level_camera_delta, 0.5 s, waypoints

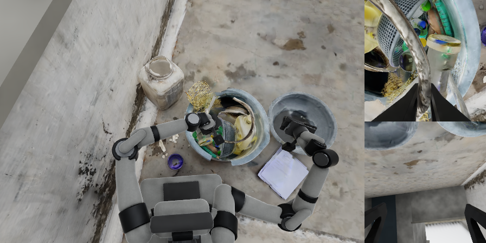R 511 881 337, 18 64 75, -93 -13 34, 89. L 139 995 341, 18 98 5, -88 18 -44, 14. Camera 1404, -1 93 36, 100 1 0

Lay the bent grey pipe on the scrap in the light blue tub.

R500500500500500500500 L501558504501500500486
